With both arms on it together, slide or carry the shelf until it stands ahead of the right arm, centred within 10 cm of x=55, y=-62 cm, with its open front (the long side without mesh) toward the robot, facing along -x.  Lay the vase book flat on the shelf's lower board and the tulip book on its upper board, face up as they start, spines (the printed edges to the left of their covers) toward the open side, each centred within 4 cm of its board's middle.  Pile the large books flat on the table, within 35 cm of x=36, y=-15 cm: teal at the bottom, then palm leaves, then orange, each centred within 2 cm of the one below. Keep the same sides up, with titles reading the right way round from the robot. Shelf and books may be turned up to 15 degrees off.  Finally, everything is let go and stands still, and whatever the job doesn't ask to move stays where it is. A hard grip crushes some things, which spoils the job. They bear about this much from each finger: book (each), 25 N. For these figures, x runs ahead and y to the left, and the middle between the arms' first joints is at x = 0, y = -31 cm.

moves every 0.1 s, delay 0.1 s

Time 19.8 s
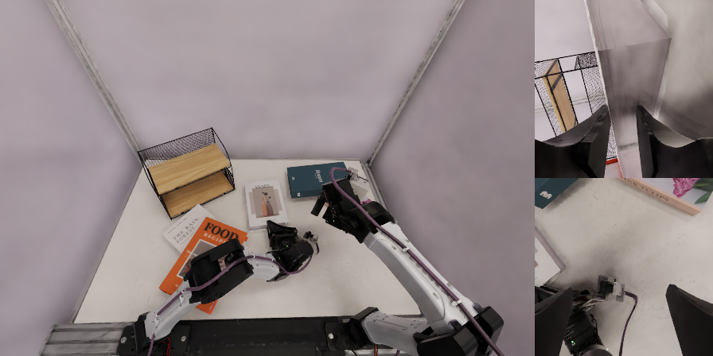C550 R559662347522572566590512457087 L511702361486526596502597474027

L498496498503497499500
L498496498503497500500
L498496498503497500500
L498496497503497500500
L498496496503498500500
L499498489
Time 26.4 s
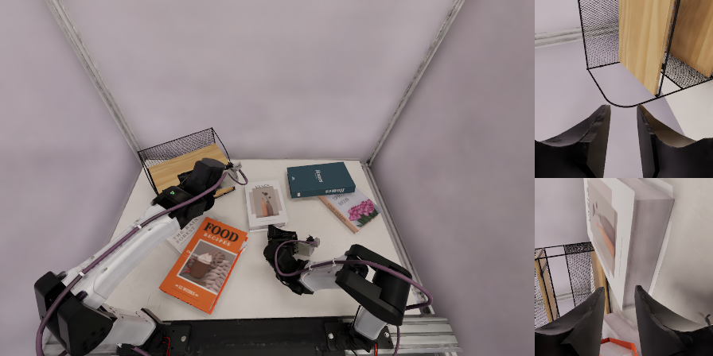C550 R511695353502530595515594470028 L442637366470547583529587461027

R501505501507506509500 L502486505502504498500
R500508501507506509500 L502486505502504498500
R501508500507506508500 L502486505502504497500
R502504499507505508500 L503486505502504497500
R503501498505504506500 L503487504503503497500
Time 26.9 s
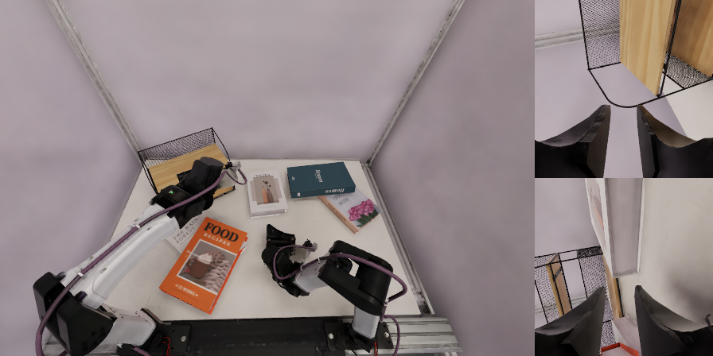C550 R510697354504525597504597475028 L442636367472547583529587460027

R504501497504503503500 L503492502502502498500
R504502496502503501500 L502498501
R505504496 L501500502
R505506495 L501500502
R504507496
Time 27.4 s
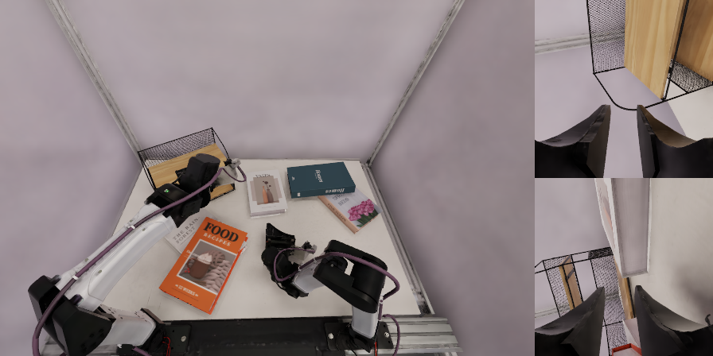C550 R510696354505522597500598478028 L443634367474547585529587461027

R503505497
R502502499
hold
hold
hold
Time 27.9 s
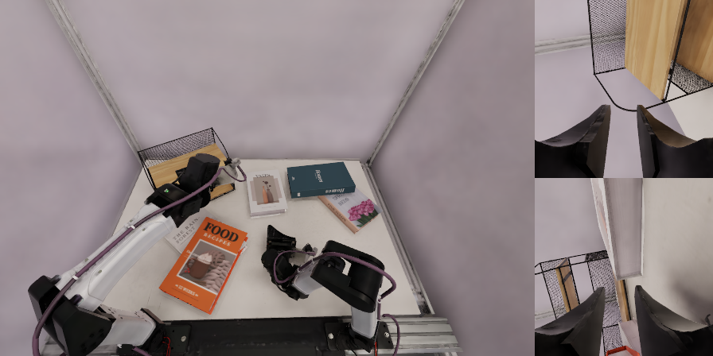C550 R511697353507522597501597478028 L443634367474546585529587461027

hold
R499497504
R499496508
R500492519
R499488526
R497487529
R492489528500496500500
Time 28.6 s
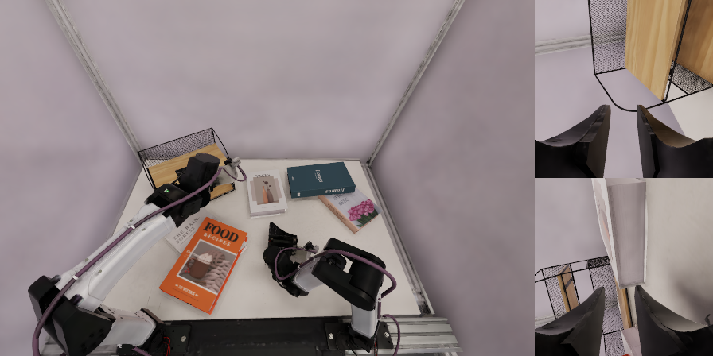C550 R513696358510522597499598478028 L443634367474546585530587461027

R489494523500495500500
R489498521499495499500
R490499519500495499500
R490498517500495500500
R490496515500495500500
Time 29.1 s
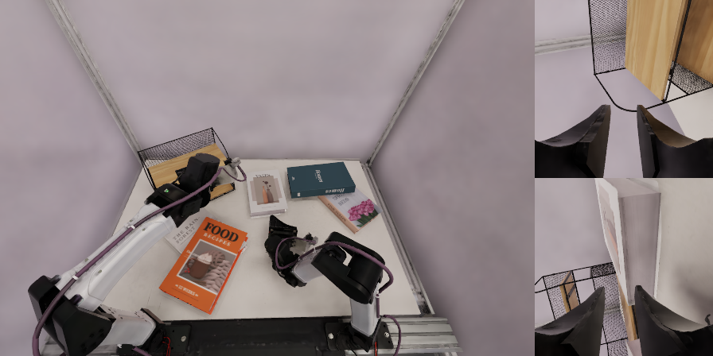C550 R513696364509522597501597477028 L443634367474546585530587461027

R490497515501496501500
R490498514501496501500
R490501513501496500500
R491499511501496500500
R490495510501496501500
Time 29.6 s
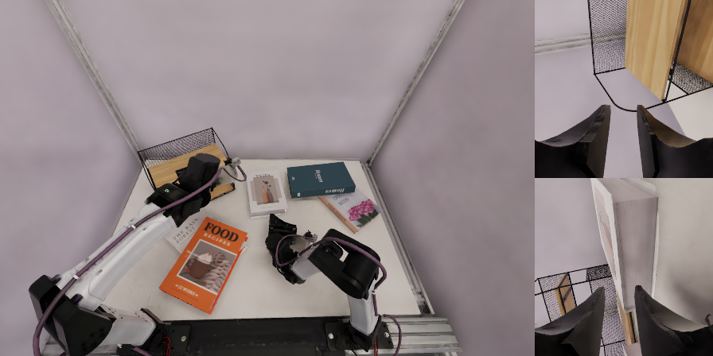C550 R513698366509523597502597477028 L443634367474546585529587461027

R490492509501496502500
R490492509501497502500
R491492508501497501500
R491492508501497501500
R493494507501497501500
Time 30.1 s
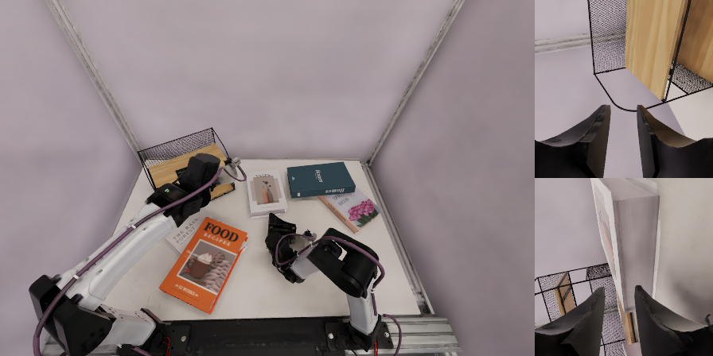C550 R511697367507522597501597478028 L443634367474546585530587462027

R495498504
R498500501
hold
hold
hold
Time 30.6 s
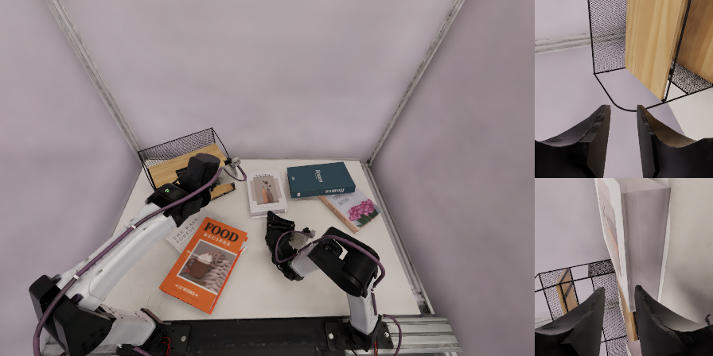C550 R510696368505522597501597478028 L443634367474546585530587462027

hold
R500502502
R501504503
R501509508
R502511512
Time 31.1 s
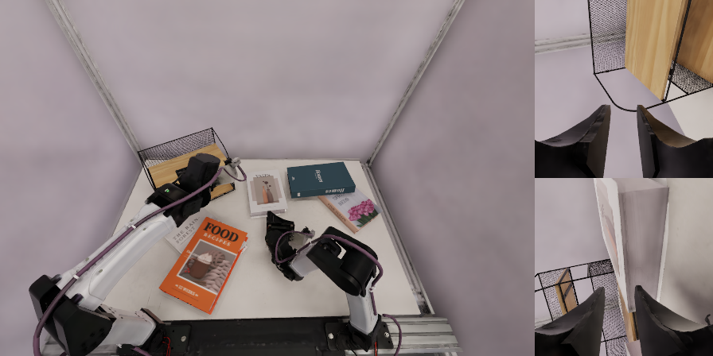C550 R510698369505522597501597477028 L443634367474546585530587462027

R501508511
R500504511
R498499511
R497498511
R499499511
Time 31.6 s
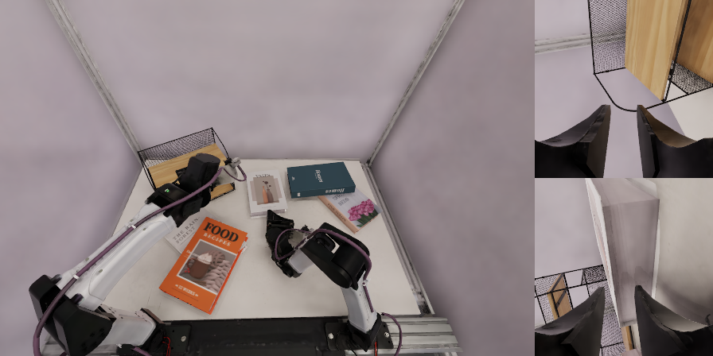C550 R510700373505522597501597478028 L443634367474546585530587462027

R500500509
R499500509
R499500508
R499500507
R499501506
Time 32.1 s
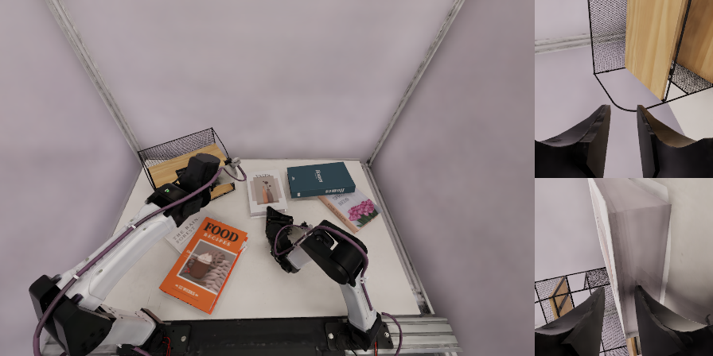C550 R510700377505522597500598478028 L443634367474546585530587462027

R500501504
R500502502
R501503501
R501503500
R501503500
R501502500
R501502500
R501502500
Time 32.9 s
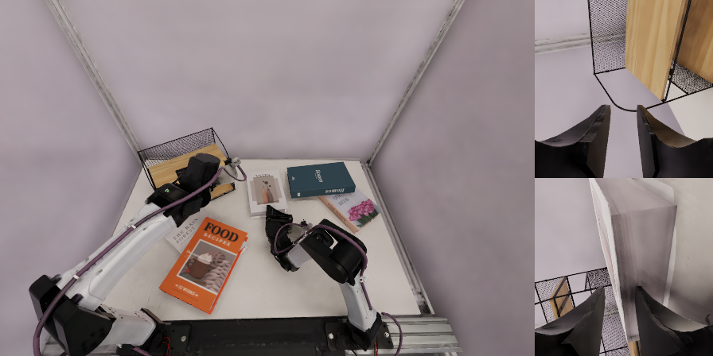C550 R510700377505522597500598478028 L443634367474546585530587462027

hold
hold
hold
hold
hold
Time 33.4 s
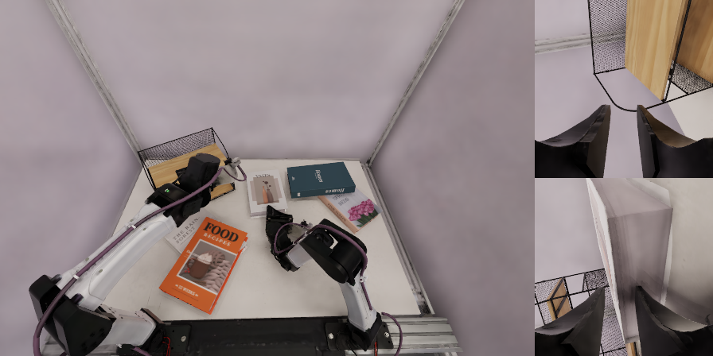C550 R510701377505522597501597478028 L443634367474546585530587462027

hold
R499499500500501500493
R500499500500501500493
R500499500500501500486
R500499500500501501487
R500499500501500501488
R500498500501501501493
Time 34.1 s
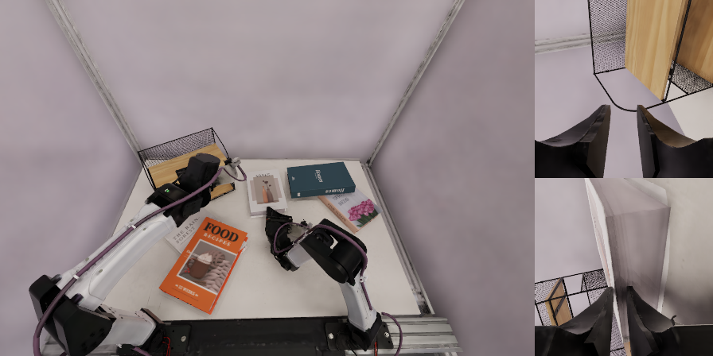C550 R510701378505523597501597477009 L443634367474546585530587462027

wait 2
R502498501
R502498501
R501498501
R501498500
hold
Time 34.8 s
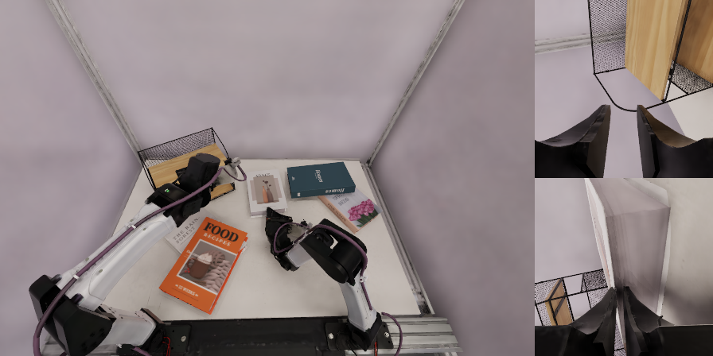C550 R510701378506523597501597477006 L443634367474546585530587462027

R501497501
R500496501502500500500
R500492502505500500500
R500487503507499500500
R500482503510499499500
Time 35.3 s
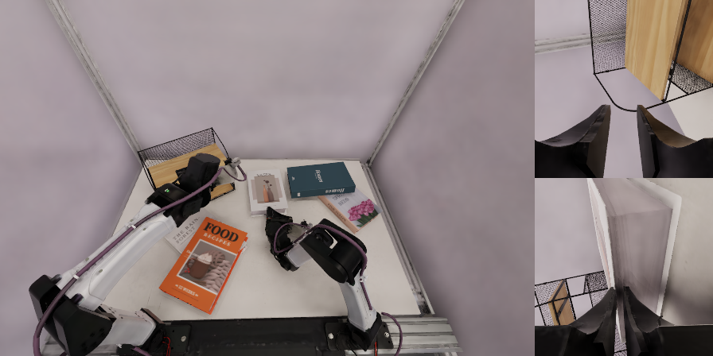C550 R510700378506520598500598480006 L443634367474546585530587462027

R500478503512499498500
R500475500514499498500
R501474498514499497500
R501476496513499497500
R501479495511499497500
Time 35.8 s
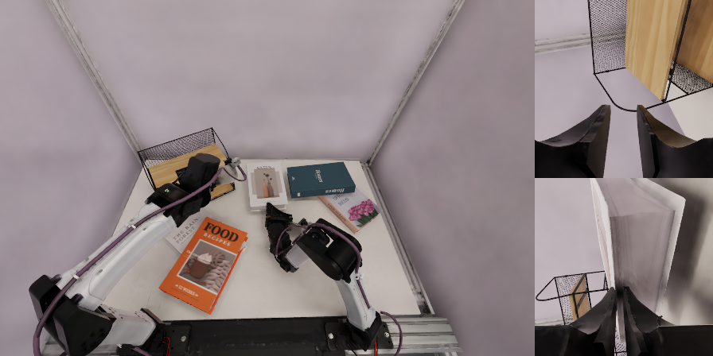C550 R510692380506506600499600494006 L443634367474546585530587462027

R501488494507499497500
R502496495503499496500
R501500495501498496500
R501503495500498496500
R500504495499498496500
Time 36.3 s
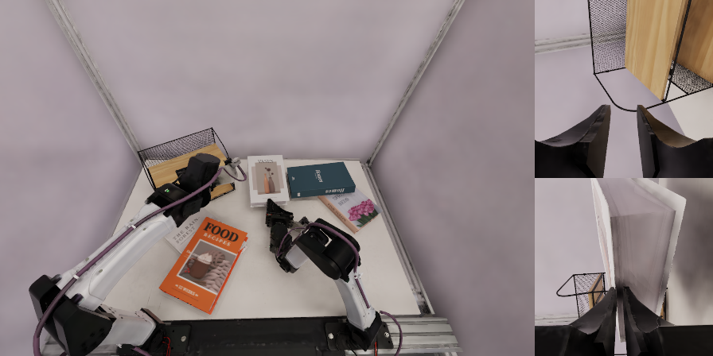C550 R510688380508499600498600501006 L443634367474546585530587462027

R500505495499498496500
R500505495499498496500
R499503497499498498500
R497501498
R497500499
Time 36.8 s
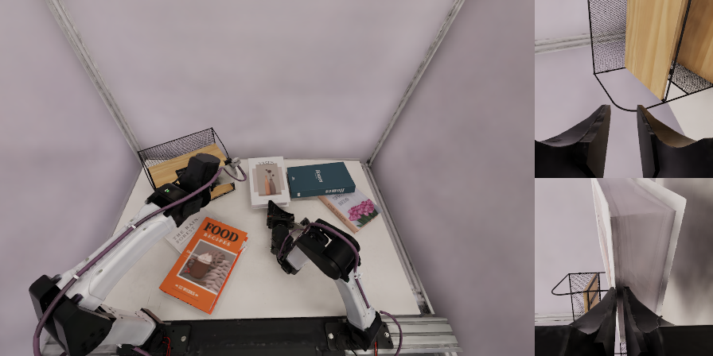C550 R511689379508500600502600500006 L443634367474546585530587462027

R497499500
R498499500
R498499500
hold
hold
hold
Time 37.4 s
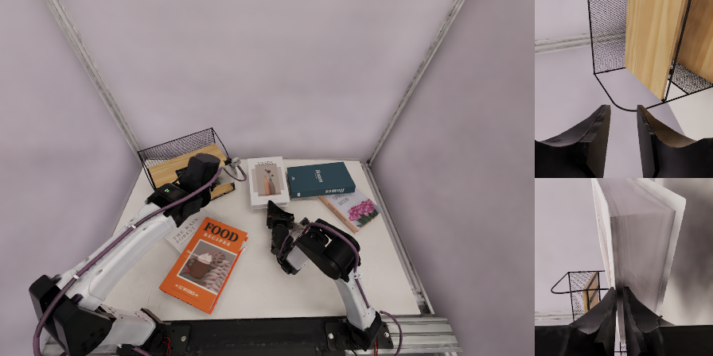C550 R511689378507500600502600500006 L443634367474546585530587462027

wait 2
R501495499
R502490498
R506477494
R510462492
R511450490
R511448490502500502500
R513455487
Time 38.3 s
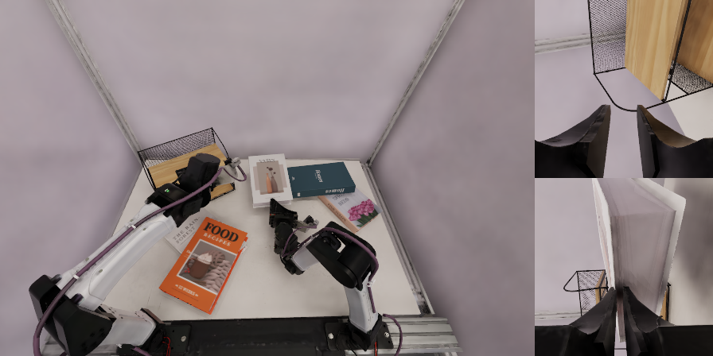C550 R513677376506499600501600501006 L443634367474546585530587462027

R514462485
R515461479498500498500
R514457475
R512459468498499498500
R509464464497498497500
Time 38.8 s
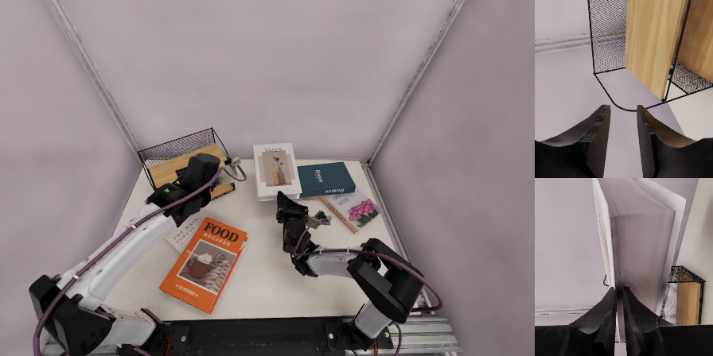C550 R518657368505496600498600504006 L443634367474546585530587462027

R506479464496495496500
R505491467495493495500
R503504474495488494500
R498509479496484494500
R493511481497479495500
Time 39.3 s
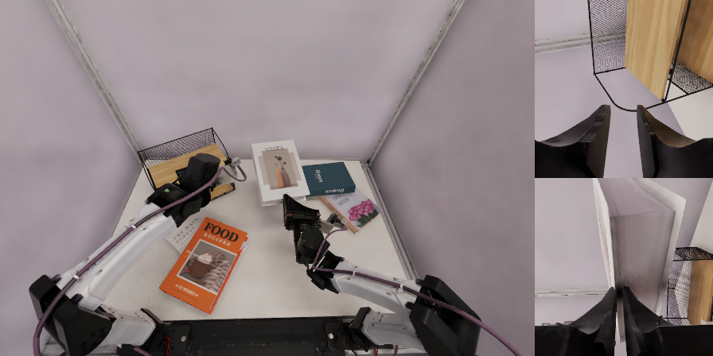C550 R521648355494497600499600503006 L443634367474546585530587462027

R490509482498477496500
R489508482499475497500
R487507480499474498500
R484508479500473498500
R483509479500473498500
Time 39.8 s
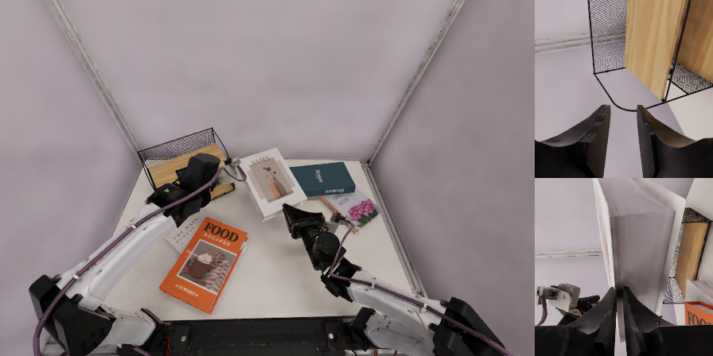C550 R519651348468499595500600501006 L443634367474546585530587462027

R482509478500473499500
R482508478501473499500
R482507477502473500500
R482505477503473501500
R481503478504473502500
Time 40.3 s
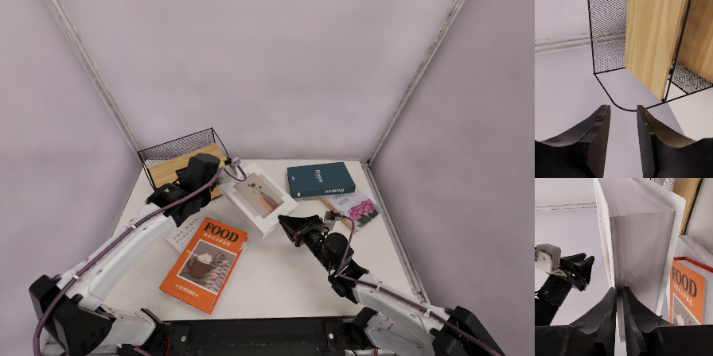C550 R514657341441504581503600497006 L443634367474546585530587462027

R480503479504473502500
R480504479504473502500
R481503479505473502500
R481503479506473503500
R481503480506474503500
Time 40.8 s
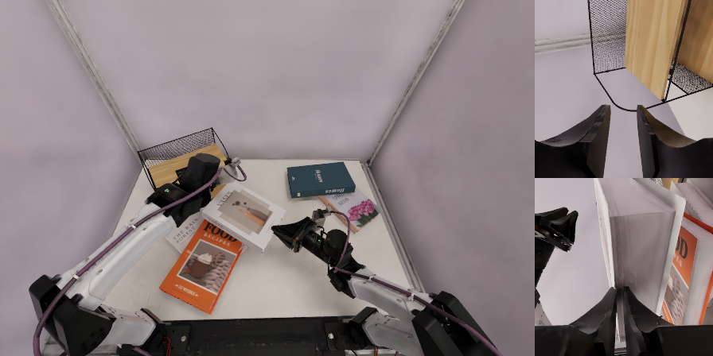C550 R508663334420505560503600495006 L443634367474546585530587462027

R480501481506474503500
R481499482507474504500
R480495485508474505500
R480491489509474505500
R479488491510474506500
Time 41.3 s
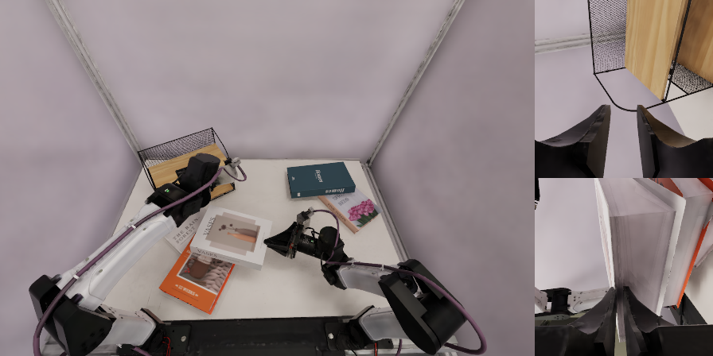C550 R501671327406507533505600492006 L443634367474546585530587462027

R479488491509475506500
R479492492508475505500
R479495492507475504500
R480497493506477504500
R481500493506478503500
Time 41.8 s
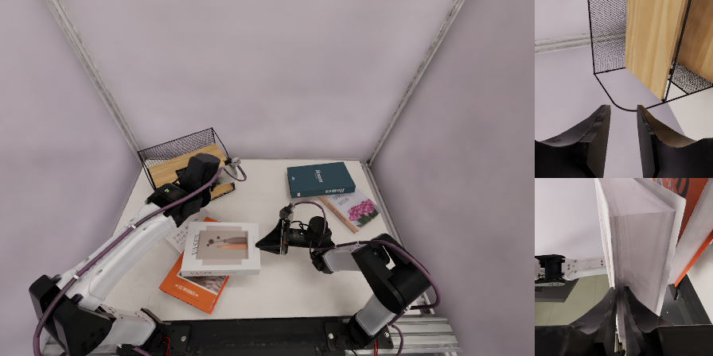C550 R494672325400503506502600496006 L443634367474546585530587462027

R486505494505483501500
R490506496504488500500
R493507498504492500500
R495508500504495500500
R495509502503497499500
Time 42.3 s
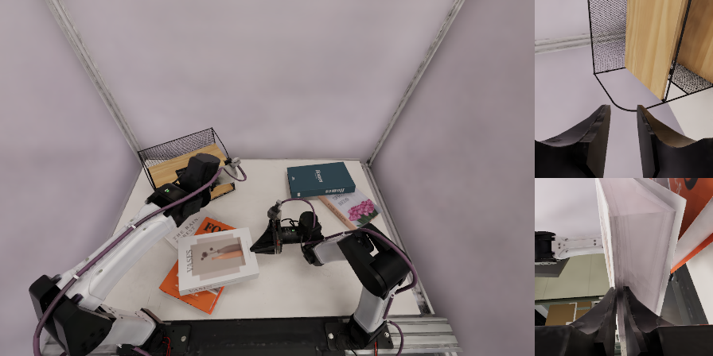C550 R491675322400503491503600498006 L443634367474546585530587462027

R497509504503498499500
R497507504504499499500
R497507504503499499500
R497507505
R497505505
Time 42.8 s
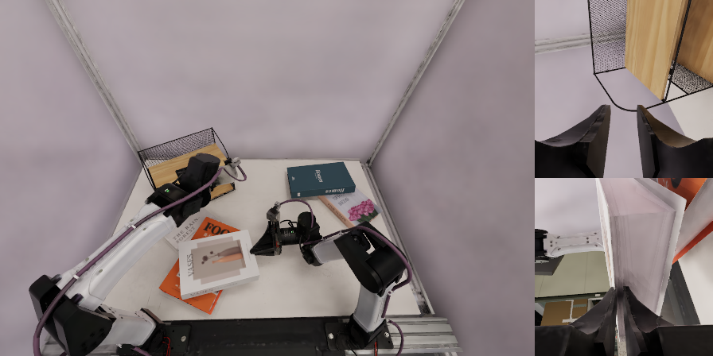C550 R491677322401504490504600500006 L443634367474546585530587462027

R497504505
R497502505
R497501505
R498501504
R499500502
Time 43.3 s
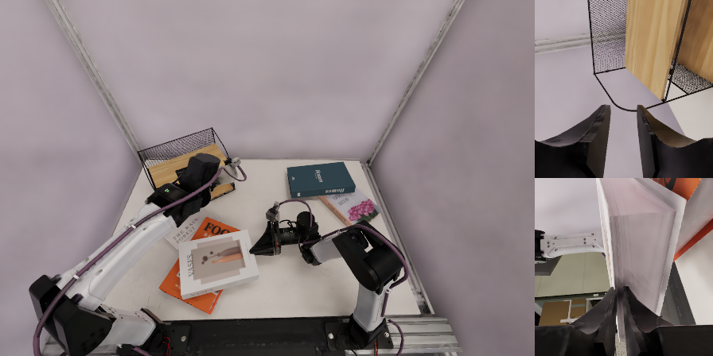C550 R491678323401504490504600501006 L443634367474546585530587462027

hold
hold
hold
hold
R500500500500500500522
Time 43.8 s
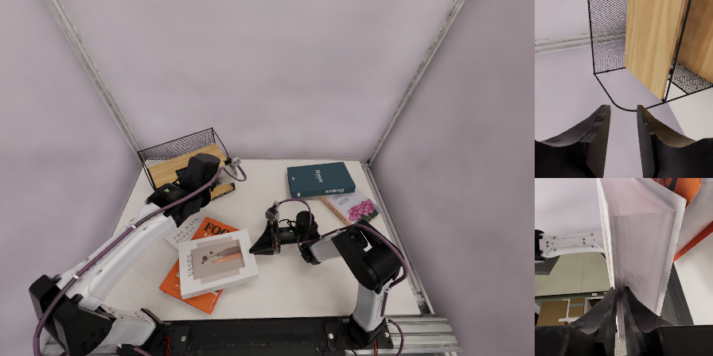C550 R491678323401504490504600501006 L443634367474546585530587462027

R500500500500500500522
R500500501500500500518
hold
hold
hold
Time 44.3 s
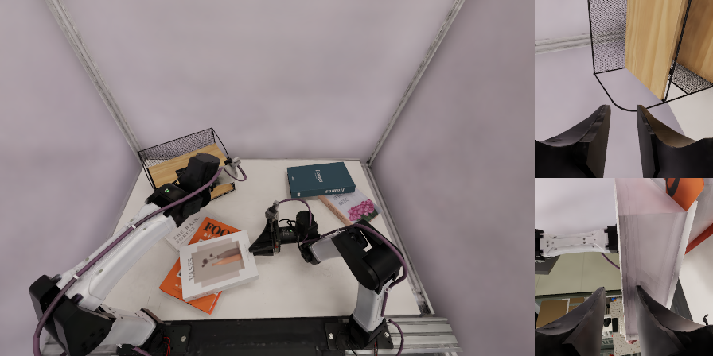C550 R491678323401504489504600501027 L443634367474546585530587462027

hold
R501501500
R502501500
R510501502
R518501504
R522496505
R524491504
R519481499
R514469495
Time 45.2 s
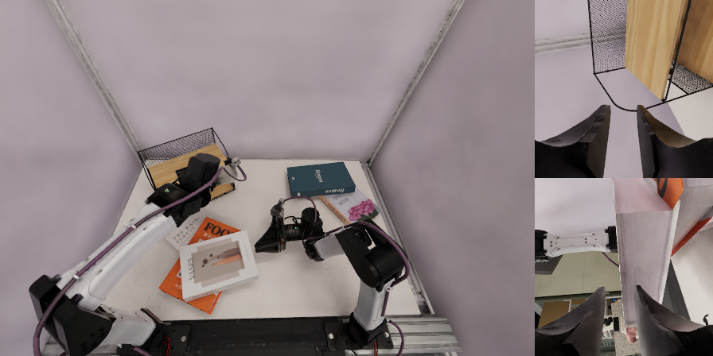C550 R497678326401505490505600500027 L443634367474546585530587462027

R509468494
R506473495
R504485498
R503492499
R503494500
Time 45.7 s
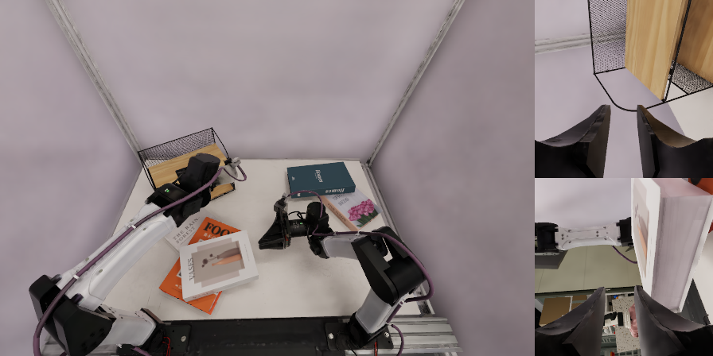C550 R498670325401504489504600500027 L443634367474546585530587462027

R503493500
R502492500
R502492500
R502492500
R501493500
